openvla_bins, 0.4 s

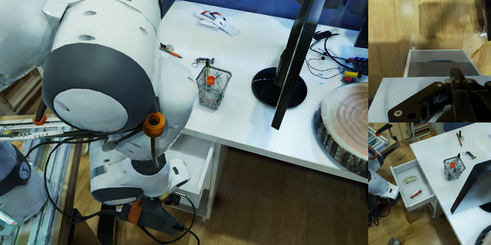R -71 240 898, 1 48 88, -96 -25 15, 0. Camera 748, 0 -63 -78

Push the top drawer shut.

127 128 128 128 128 128 0
